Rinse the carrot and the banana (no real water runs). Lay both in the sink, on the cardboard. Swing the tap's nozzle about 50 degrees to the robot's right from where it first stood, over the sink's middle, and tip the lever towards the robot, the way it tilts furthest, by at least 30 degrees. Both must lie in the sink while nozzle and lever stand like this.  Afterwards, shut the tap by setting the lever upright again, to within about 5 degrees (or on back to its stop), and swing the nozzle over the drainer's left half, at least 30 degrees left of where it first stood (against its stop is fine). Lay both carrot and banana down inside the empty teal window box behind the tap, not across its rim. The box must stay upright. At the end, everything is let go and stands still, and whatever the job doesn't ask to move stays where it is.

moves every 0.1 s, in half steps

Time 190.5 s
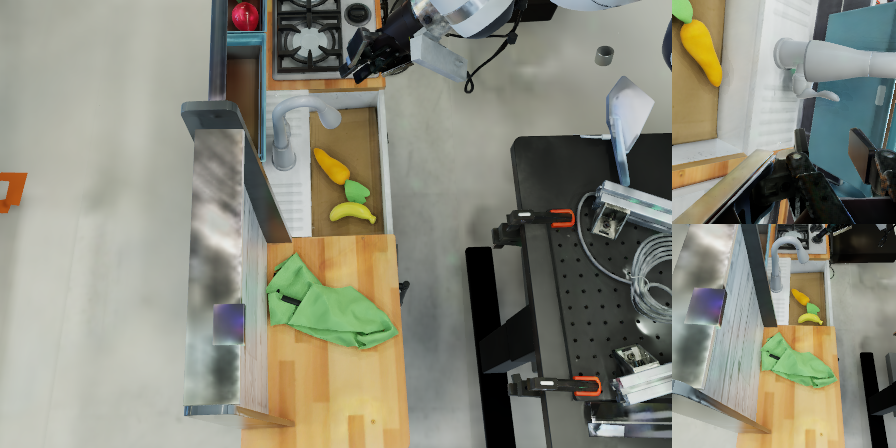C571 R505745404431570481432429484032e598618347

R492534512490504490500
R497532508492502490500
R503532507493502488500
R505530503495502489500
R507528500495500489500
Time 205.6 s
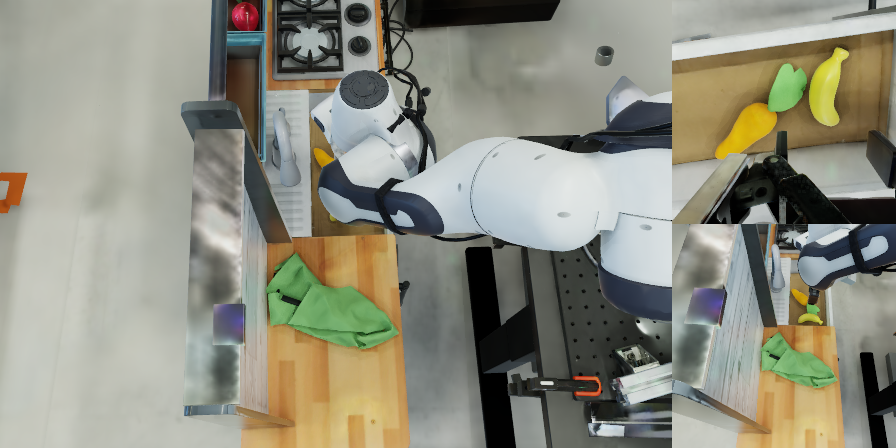C571 R508779367497600503490503401056e580644303

R498502492492494502500
R500500493493494503500
R499498494494496501500
R499496494
R500492493
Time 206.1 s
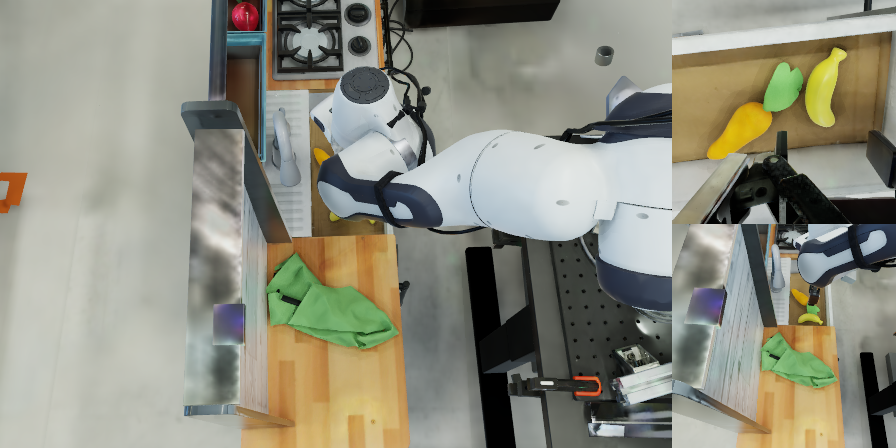C571 R508780367497600500493500400056e580644305

R500492493
R502494494
R504496498
R507500500
R509500501
R509500501
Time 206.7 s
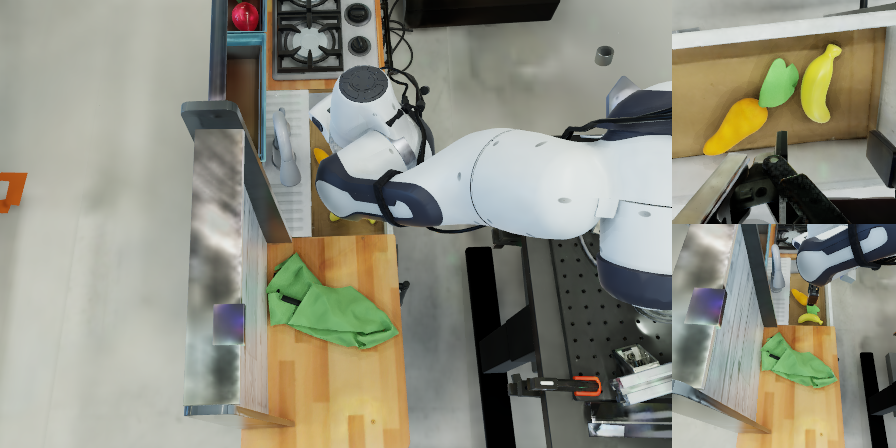C571 R507779366496600499493499400056e580643305

R507500500
R504498501
hold
hold
hold
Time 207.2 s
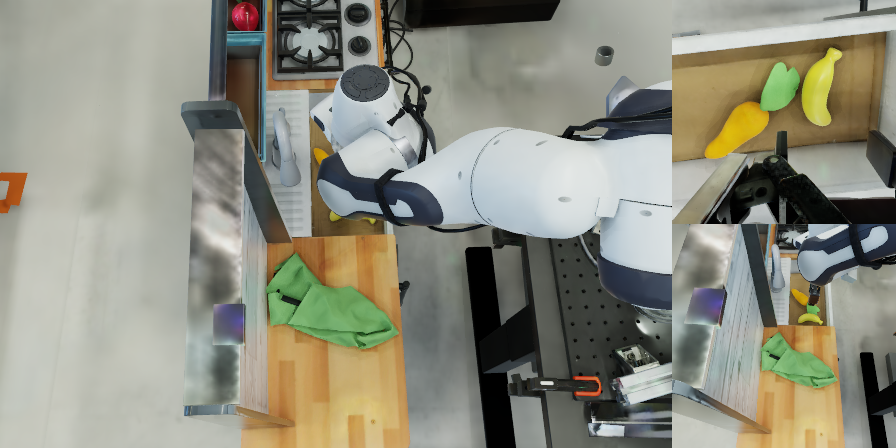C571 R508779366497600499493499400056e580643305

hold
hold
hold
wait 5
R494530498502496497490
R488560492502492489490
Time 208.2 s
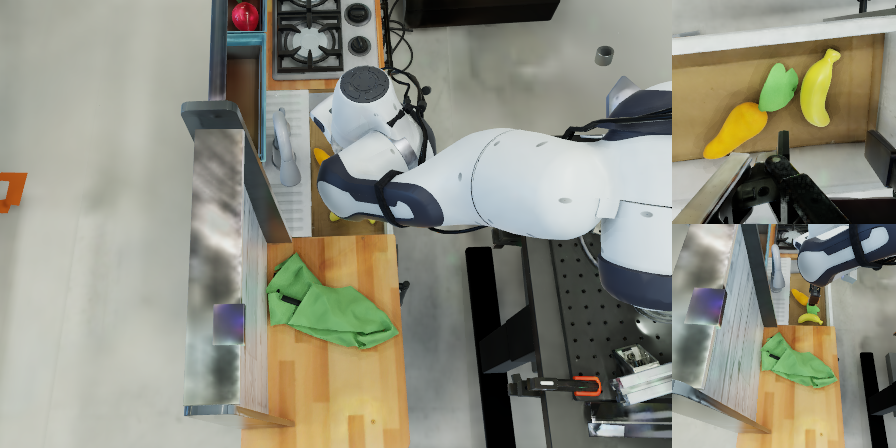C571 R508779366497600499493499400054e580642305

R487566491502492489492
R481588492502494489500
R479602498503496492500
R481586504
R481586507
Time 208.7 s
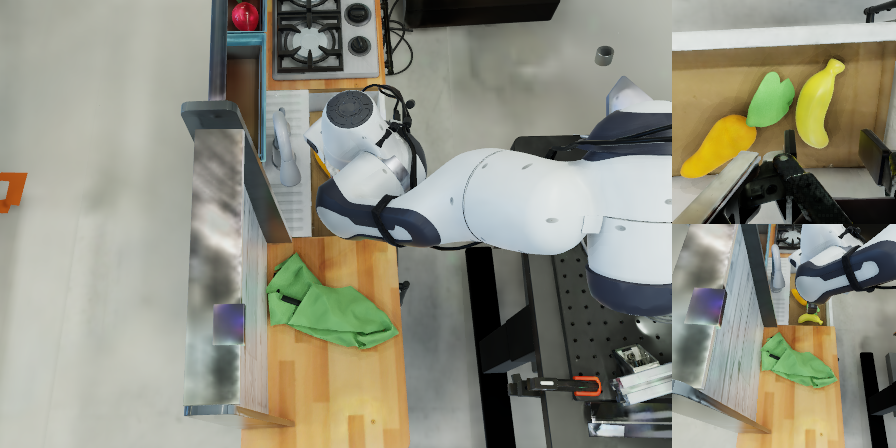C571 R508791364503600501499501400046e580653306

R482580505
R482576505e515580549
R484562502e513562548
R483556500
R481548504
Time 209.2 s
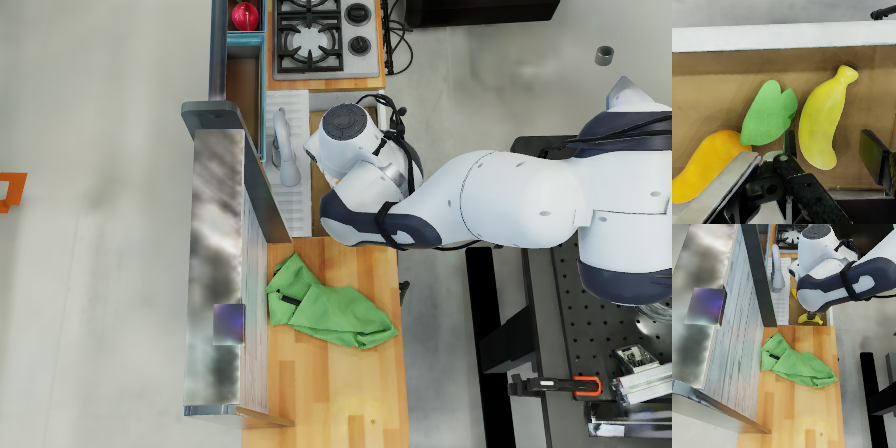C571 R508800364505600501500501400046e581662311

R479546505
R482546502
R484546502
R487546501
R488544499e517548536
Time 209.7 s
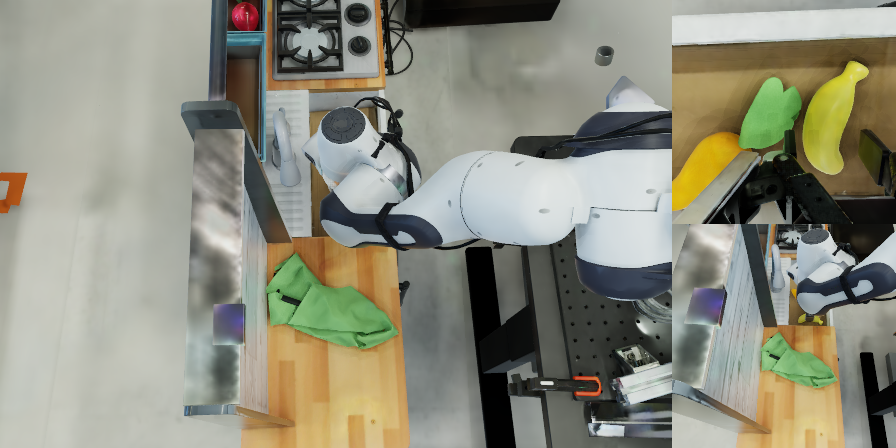C571 R507803364504600501500501400046e582666313

R488542499e517544536
R487534501
R486528503498504503500
R488522504
R489522502
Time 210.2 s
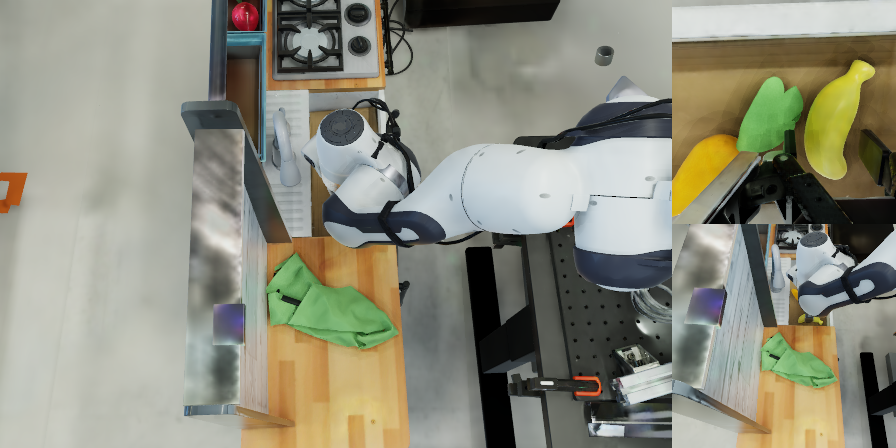C571 R507806364504600500500500400046e583667316

R491522499
R492524497
R492520497
R489512498
R487502498
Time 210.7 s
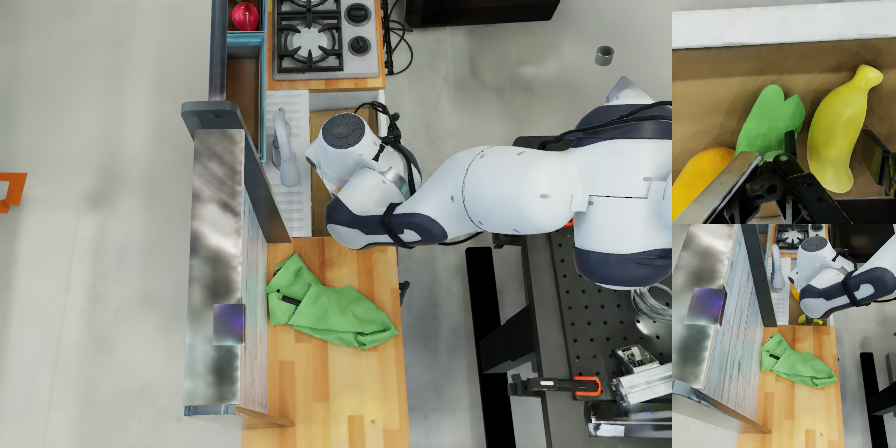C571 R507809364504600500498500400046e584671317

R487494498
R491492499
R497494498
R504496498
R506498499
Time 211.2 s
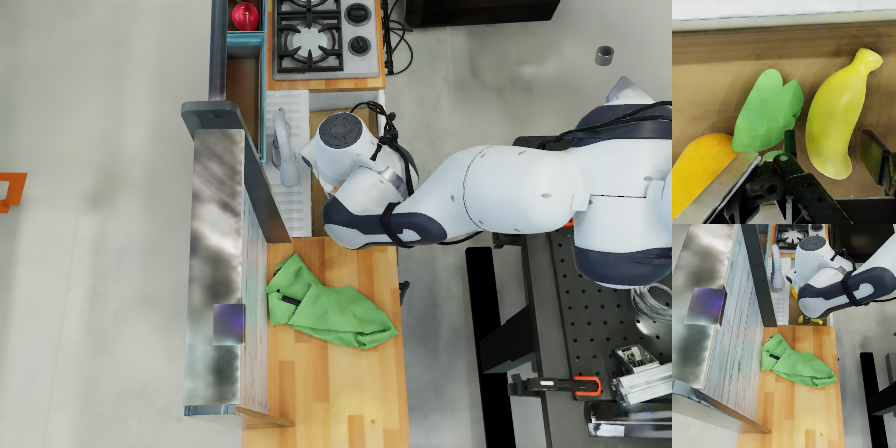C571 R505809364503600500499500400046e584672318

R507498500
R504498501
R504498501
R504498501
R504498501
R504498501
R504498501
R504498501
R504498501
R502496501
R500496500
R500496500
R500496500
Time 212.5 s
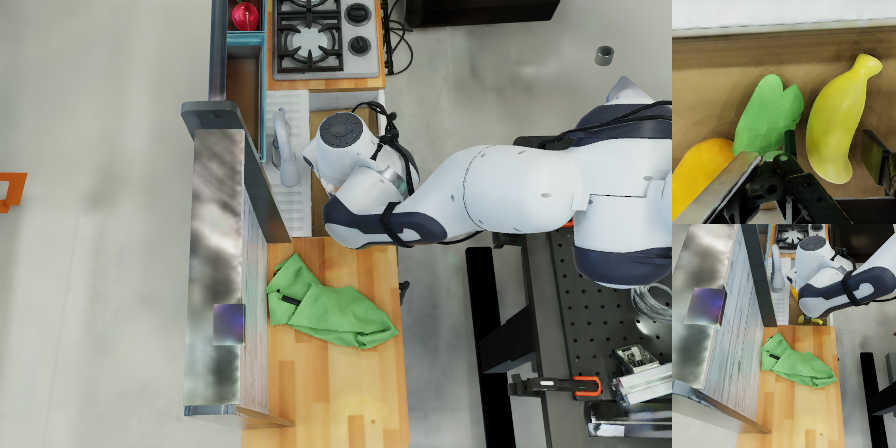C571 R506809364504600500498500400046e584672318

hold
hold
hold
hold
hold
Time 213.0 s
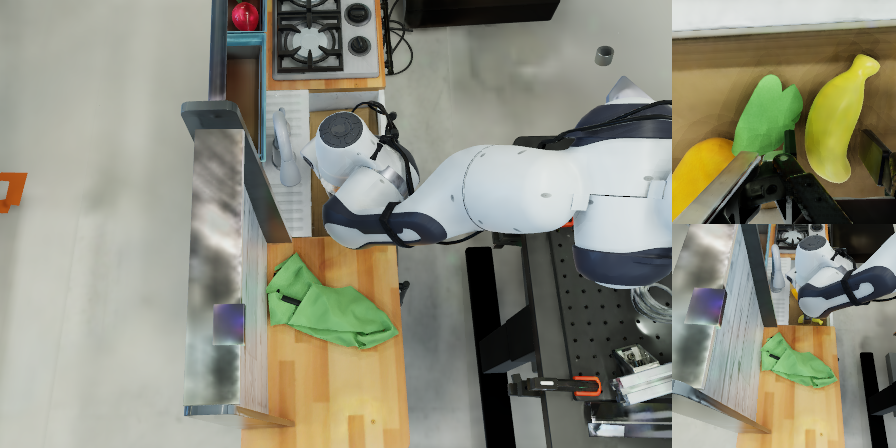C571 R506808364504600500498500400046e584671318

hold
hold
hold
R499500502502500501460
R499500502502500501460
R499500502502500501460
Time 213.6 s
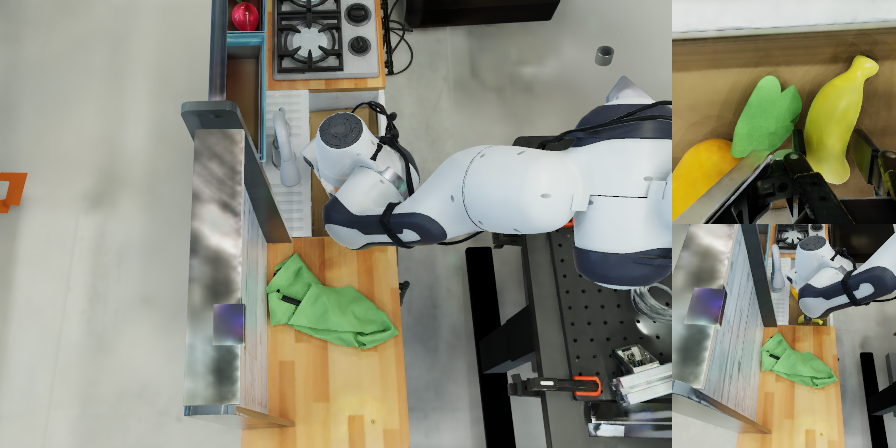C571 R506808364504600500498500400032e584671317

R499500502502500501465
R499500502502500501472
R499500502500500500474
R499500502500500500475
R499500502500500500474
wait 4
R498462499
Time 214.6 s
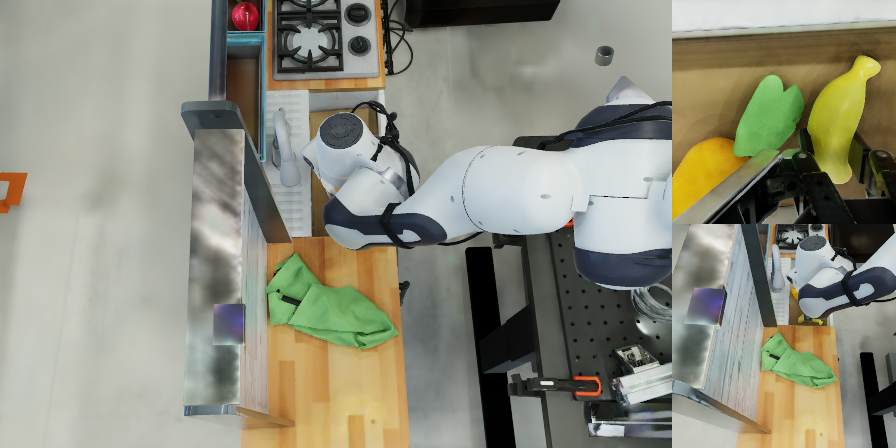C571 R506808364504600501498501400026e584669317

R498424499
R498380499
R503350495
R511336502497508505490
R523334509494516508490
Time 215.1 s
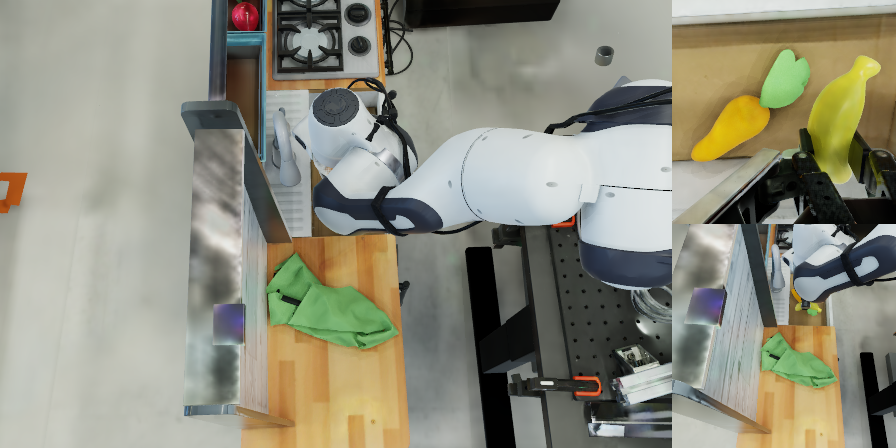C571 R502788367502600503497503400026e581653313

R530340523494526513490
R535346534494532515490
R535350541494534520490
R532352541494536520490
R520354545491538523490
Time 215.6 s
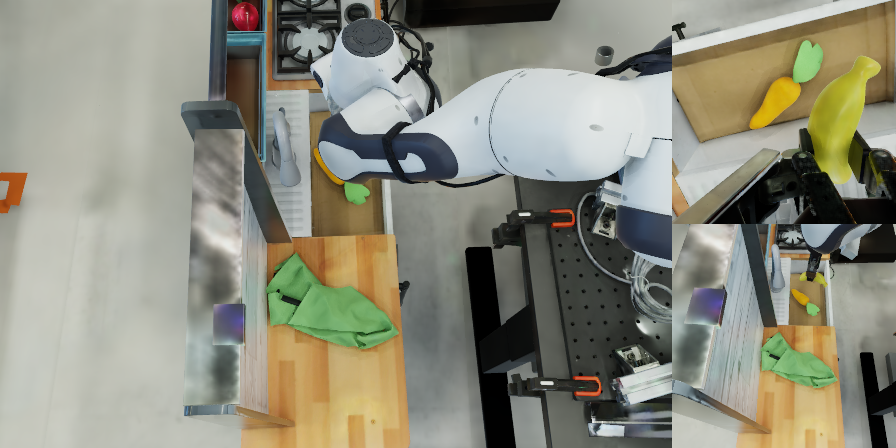C571 R505760377492600502478500402026e582629312

R506356548490540525490
R482368551489544527490
R462380556488548528490
R437400561487550530490
R422416565485550529490
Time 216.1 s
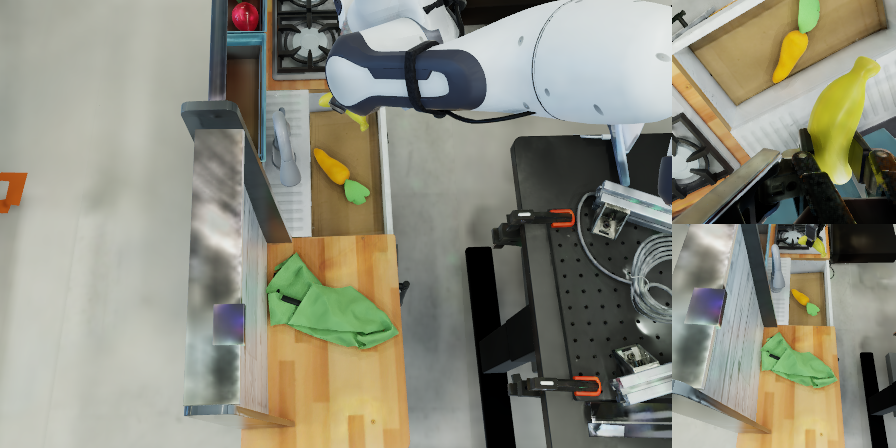C571 R502737388477597502455491411026e587615315

R410434562484546528490
R403446557485542526490
R407458548484536523490
R397476534484532520490
R385490523484528520490
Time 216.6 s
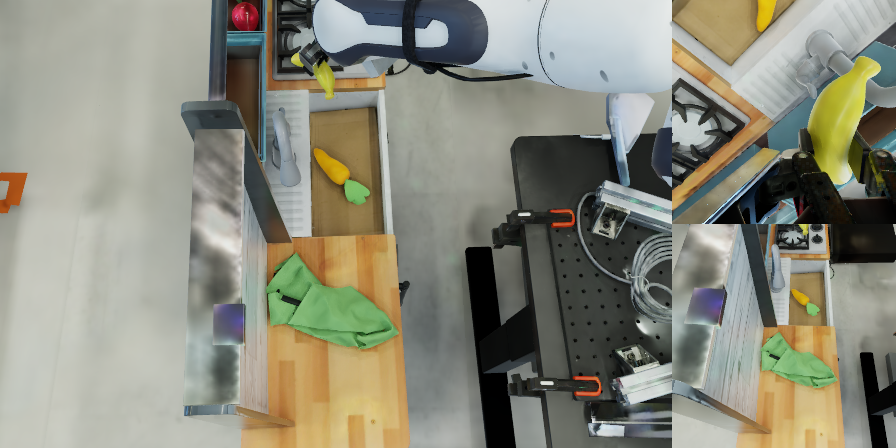C571 R490726398465594502438478425026e588616321

R375500517484526520490
R370512506487522520490
R370520496488518518490
R370526489488516518490
R397524491490512515490
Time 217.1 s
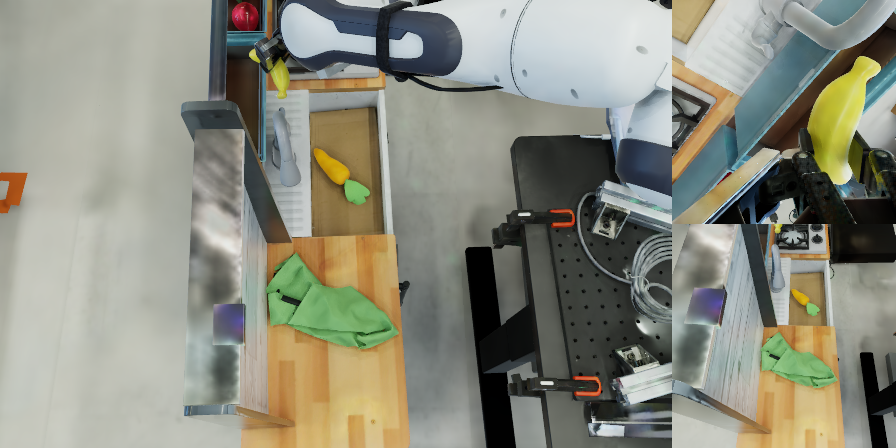C571 R472726397457590503432469434026e585628325

R397524491490510515490
R393524490488512514490
R408518493488510514490
R422518493490506510490
R438520495492504509490
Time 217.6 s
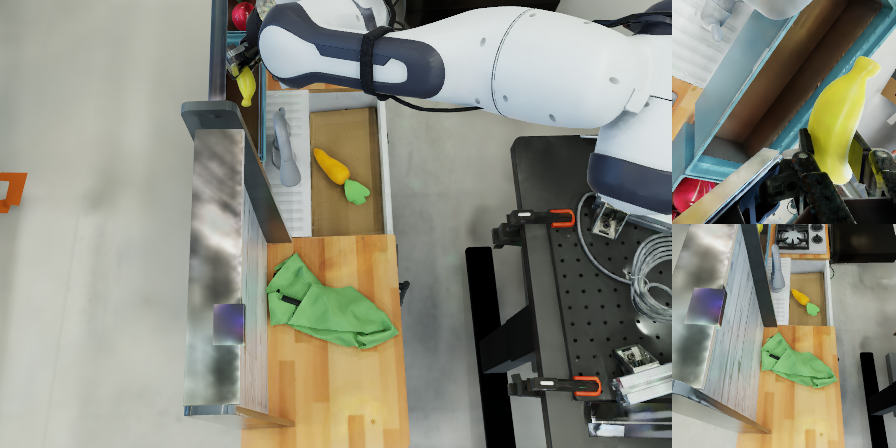C571 R459728395452587502430463438026e583641328

R450516495493504507490
R462512496494504505490
R477532480496502499490
R490550464
R497566452497500493490
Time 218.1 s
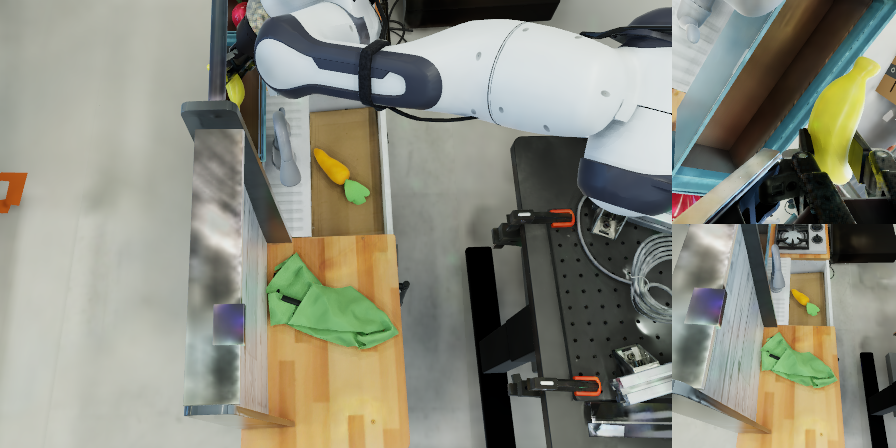C571 R455732393450587501430461440026e584649331

R500570447498502492490
R499556458499502494490
R500552471
R503548485
R503546492499506497490
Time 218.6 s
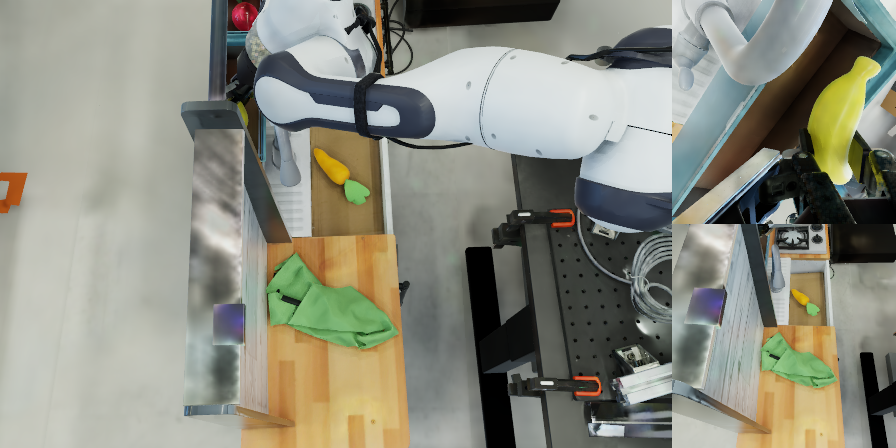C571 R456741386453588500430463439026e583653328

R502538494
R496534495
R492528494
R489526495
R488528497
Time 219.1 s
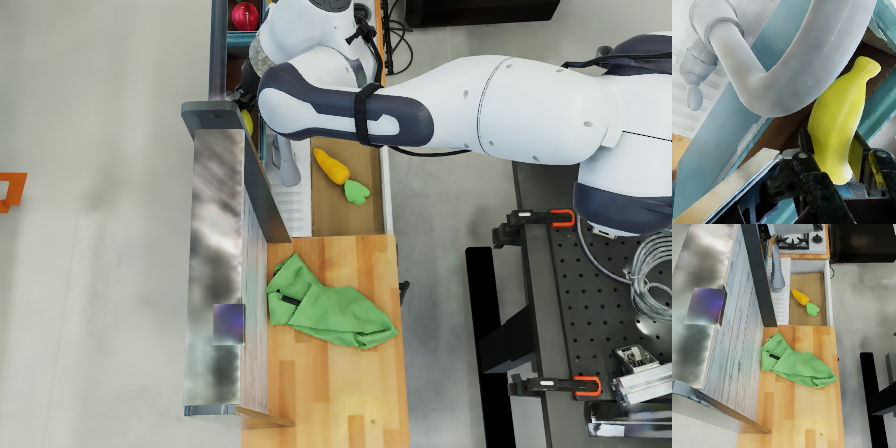C571 R457746385455589501429464440026e583655328

R489528498
R488528499
R489524502
R489518502
R489512502
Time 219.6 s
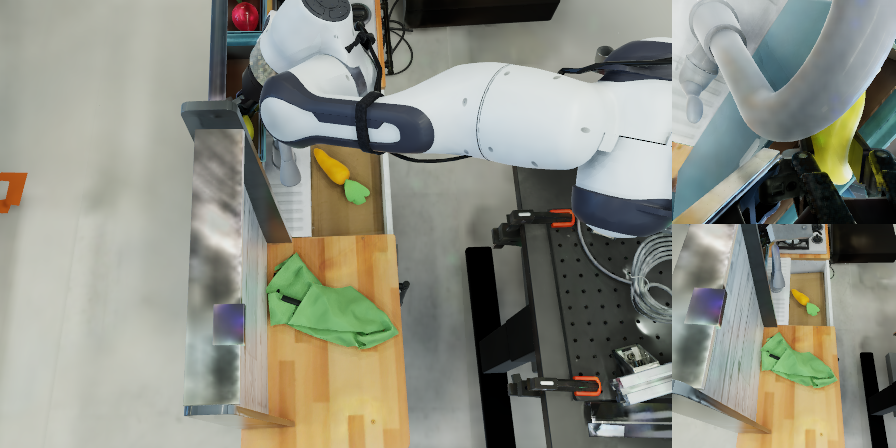C571 R457749385455589501429465440026e584659329

R489508502
R489506502
R489506502
R490504500
R486498495
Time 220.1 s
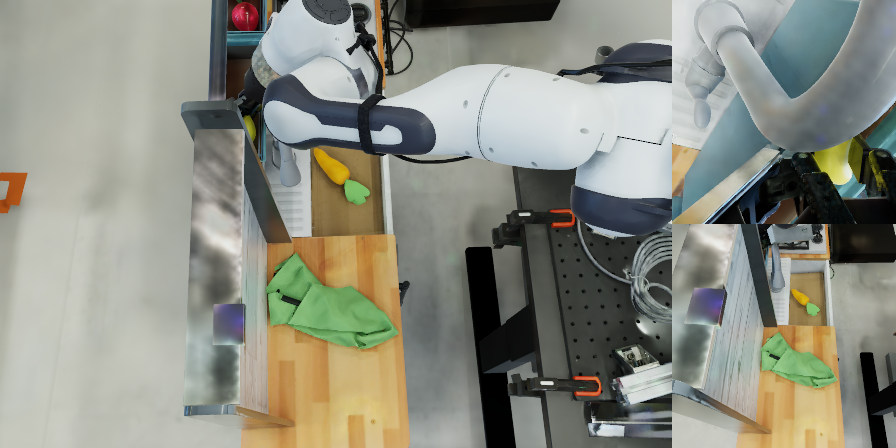C571 R458751386456590501427465441026e585661330

R484490492
R484486492
R490488493
R497492498
hold
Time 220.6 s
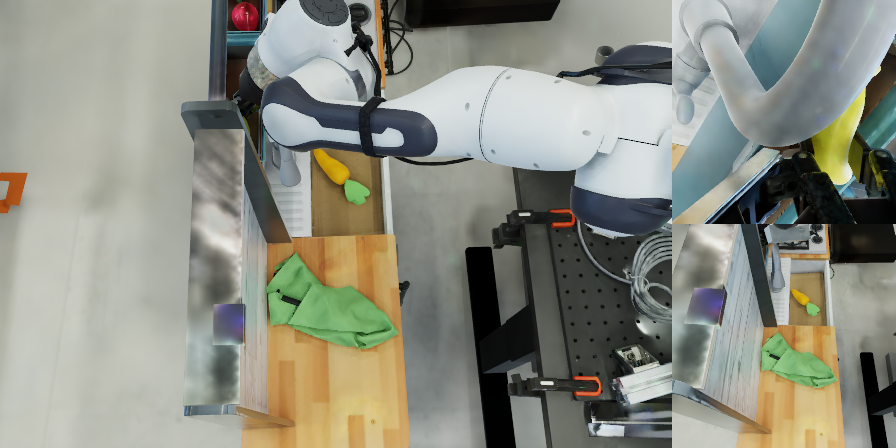C571 R455750385454589501428463441026e585663330

hold
hold
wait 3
R503500499500498500514
R503500499500498500514
R503500499500498500514
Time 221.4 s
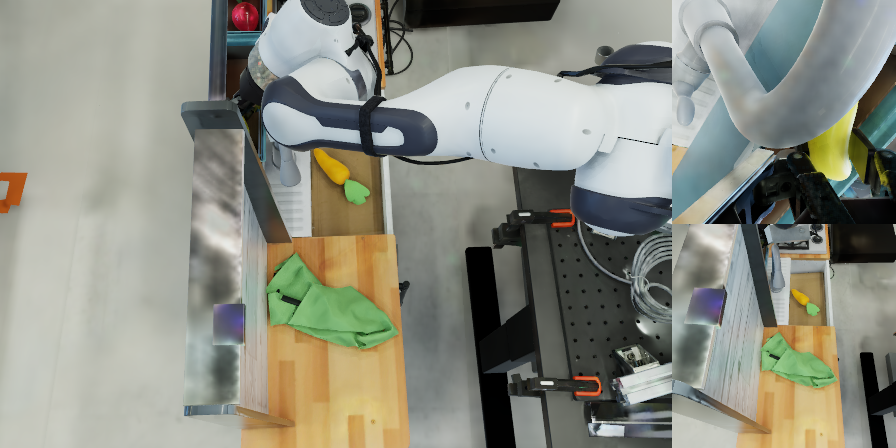C571 R455750385453588501428463441035e585663330

R504500501500498500508
hold
hold
hold
R499498497
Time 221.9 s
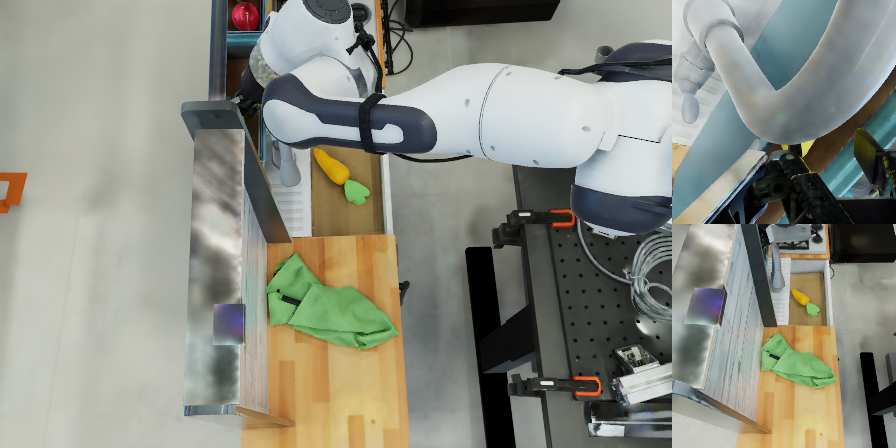C571 R456750386453589501429463440040e585662330

R498498496
R498500496
hold
R506470502
R511438505
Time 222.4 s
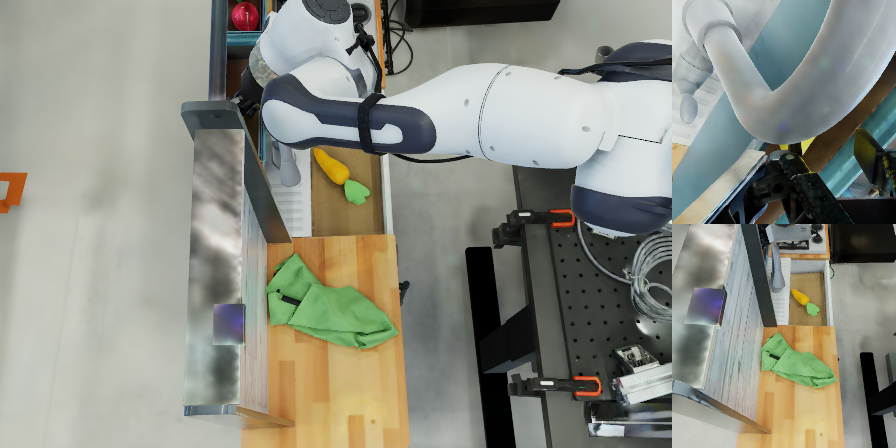C571 R456750385453589501429463440040e585661330

R529410515
R547390520498500503500
R581392526
R612402528499502502500
R629434513502502494500
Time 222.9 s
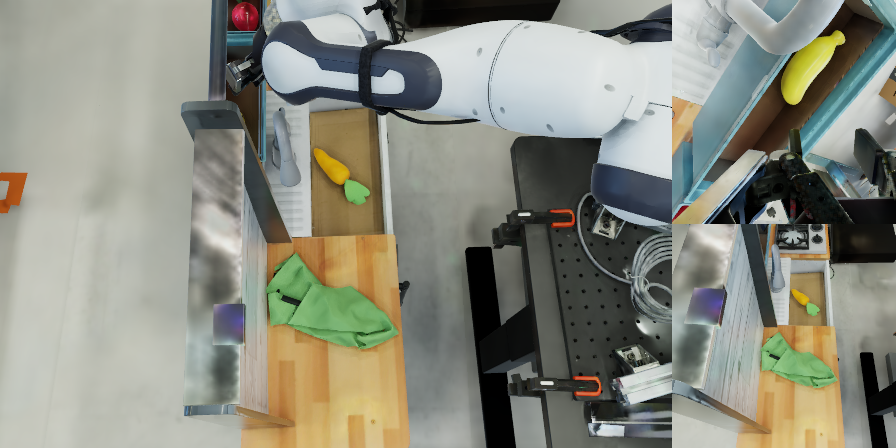C571 R463731392451587502430462439040e583637324

R636462496503502488500
R634482484506500485500
R597488486505502489500
R590498491508502488520
R589504500509502487520
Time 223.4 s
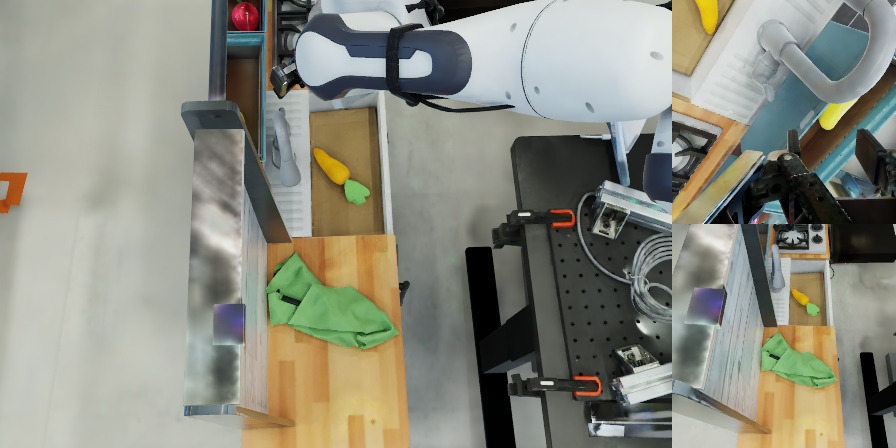C571 R482730388458591504428469438046e586618317

R598512506513500485518
R573504513512500489510
R566514513512500489500
R561524513514500490500
R564538512515500488500
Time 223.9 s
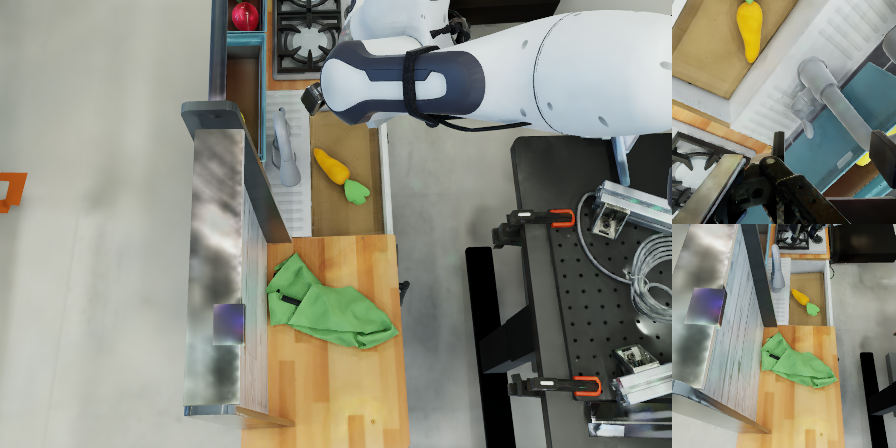C571 R496737385465594508426478436060e587614313

R546526517513502492500
R535536516513500492500
R526546518514500493500
R525562520516500491500
R515552525513500495500
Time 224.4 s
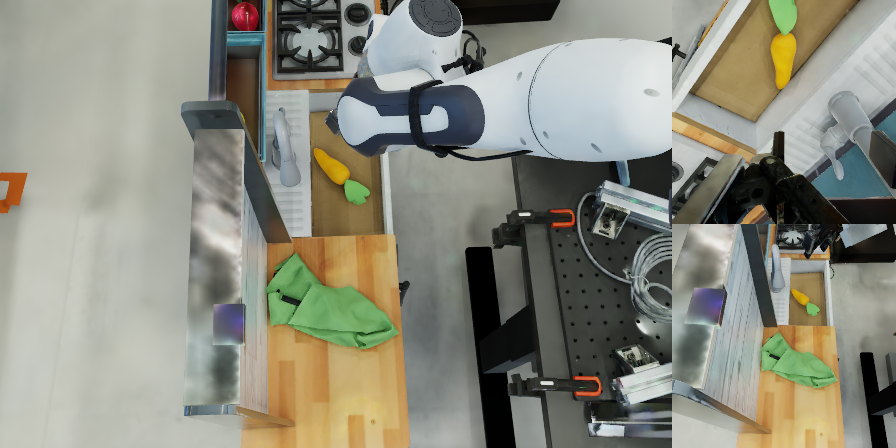C571 R506747382473595512426487434060e586616309

R501562527513500495500
R489570531512500496500e473578496
R481582531512500496500
R472564534512502501500
R461570539513502502500
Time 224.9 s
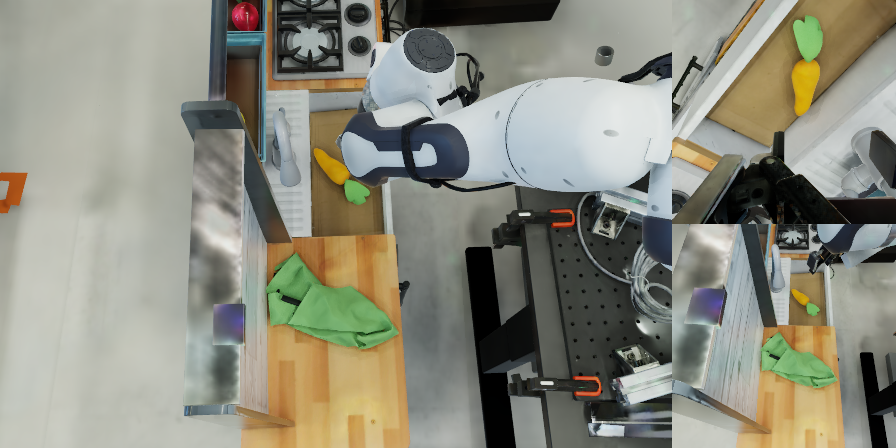C571 R511760381479597515427494432060e583624307

R454572539512502503500
R451574537511502502500
R449572536509504504500
R452552535507506504500
R454544536507506504500
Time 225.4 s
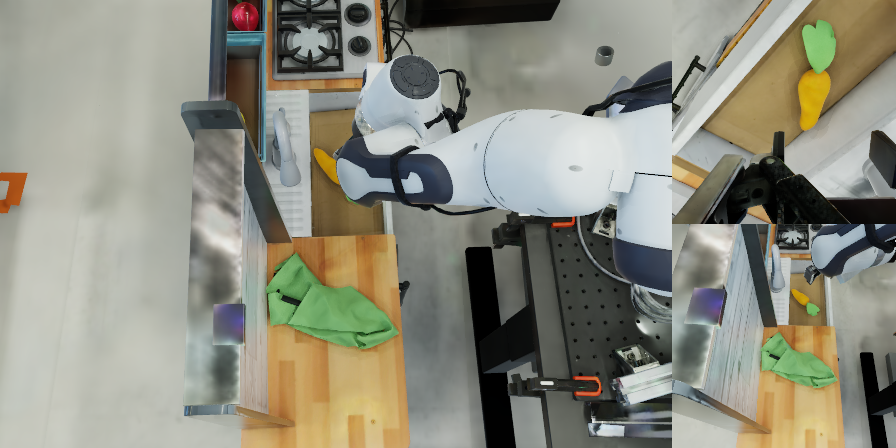C571 R510771381481597518428499430060e581635307

R454536536507506504500
R456532536507506504500
R460530538507506504500
R463526540507506504500
R465524541507506504500
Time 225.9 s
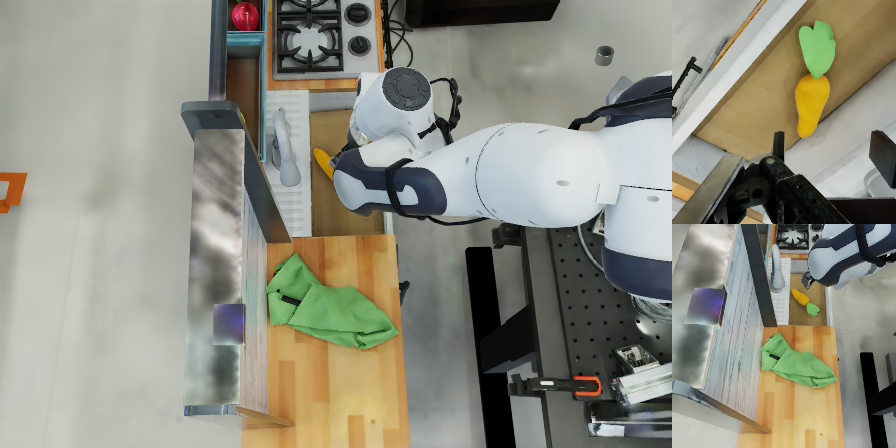C571 R508776380481596518428499431060e580641307

R466524540507506504500
R464524539507506504500
R465520537507504504500
R468514536507504504500
R468508536505504503500
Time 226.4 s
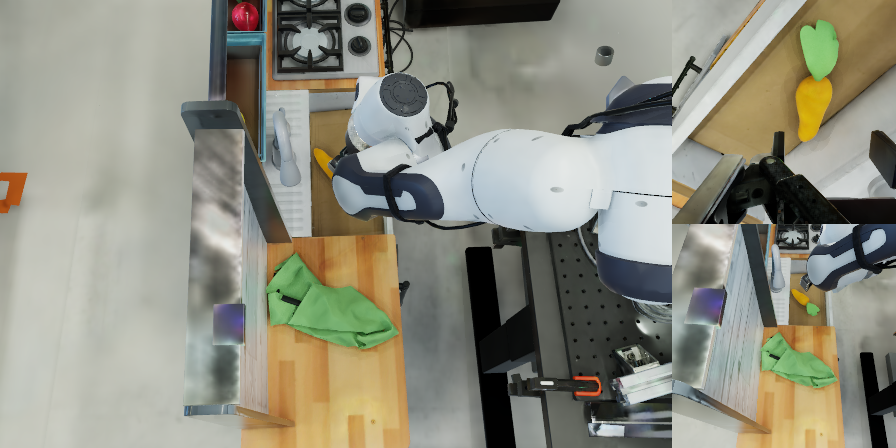C571 R507779381481596519428500431060e580644307

R468504536505506503500
R469502535505506503500
R472502534505504503500
R474504528505504503500
R472500517
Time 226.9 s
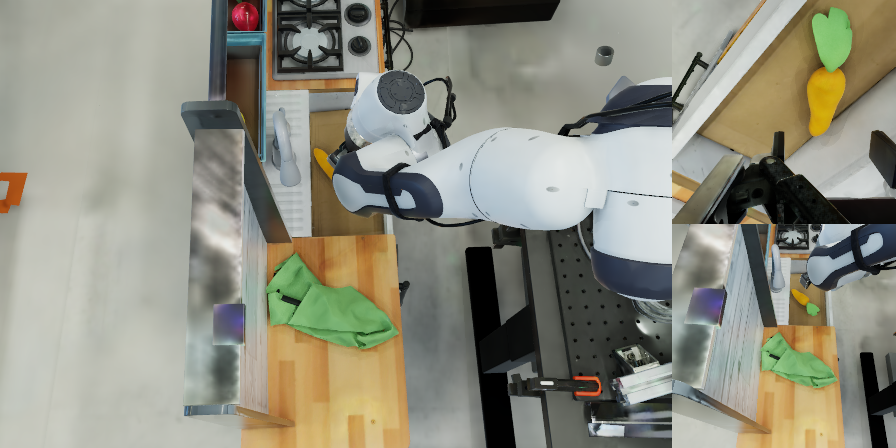C571 R507781385482596522426501432060e580647308

R469496506
R473492496
R483492493
R493494496
R502496497
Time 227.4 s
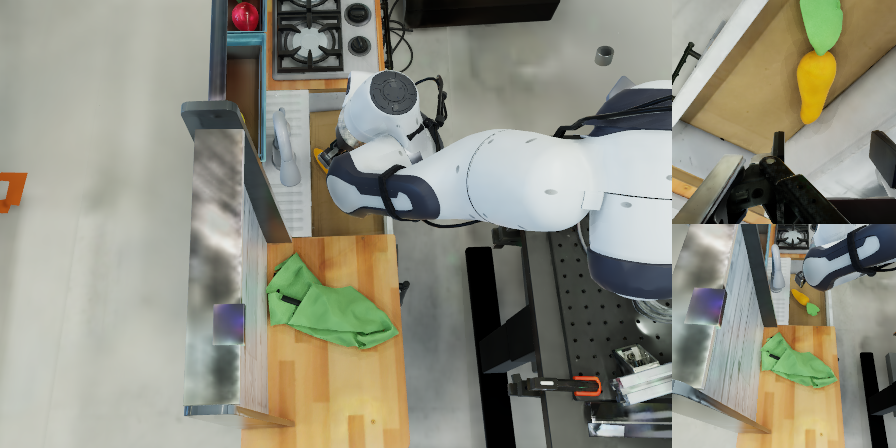C571 R502780386480595522426500432060e580649309

R507498497
R508498498
R507498497
R507498497
R507498497
R507498497
R507498497
R507498497
R505498496
R502498497
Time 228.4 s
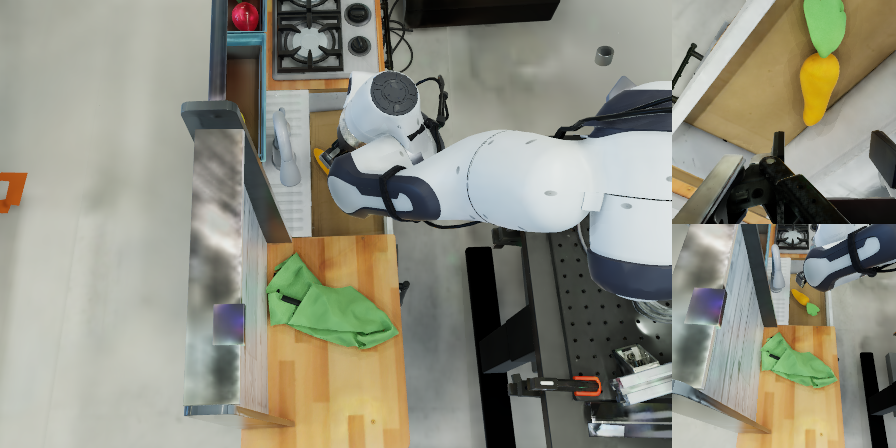C571 R503780386480595523426501432060e580649309

R499496497
R499496497
R498496499
hold
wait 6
R494530498499500502492
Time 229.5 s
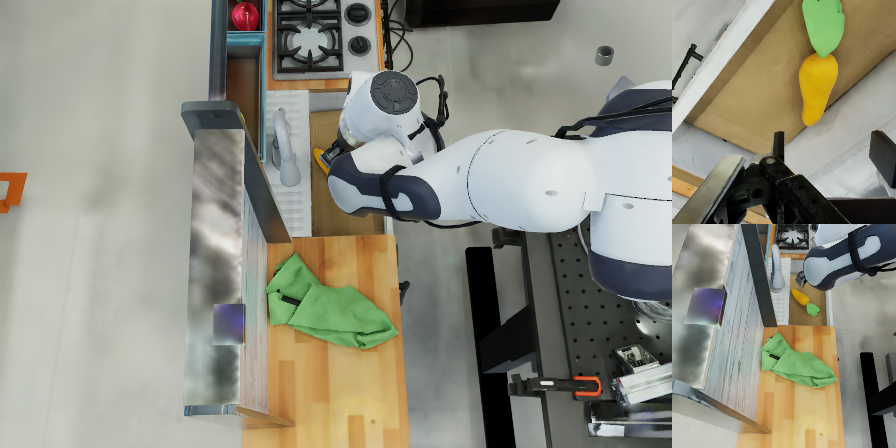C571 R503780385481596522426501432059e580649308

R488560497499502502492
R486564495499502502494
R479586498
R476600500
R475584505
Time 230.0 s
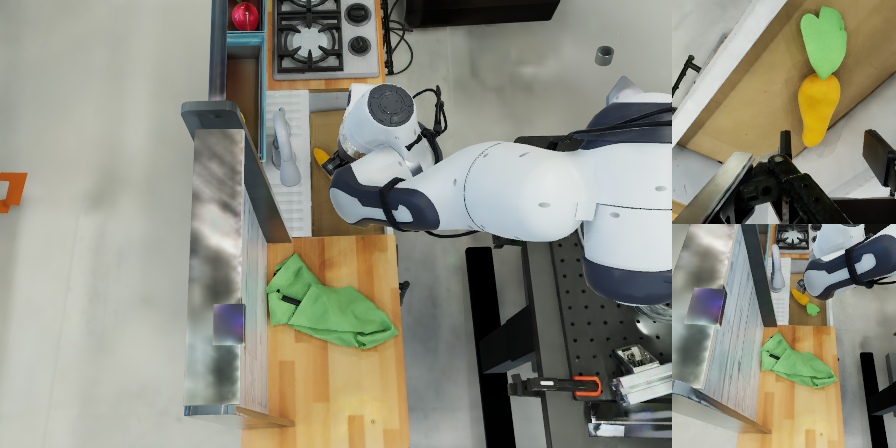C571 R504789384482596522426501433052e580655309

R476586508
R476580508
R476576508
R477562506e520566542
R479556505e521560541
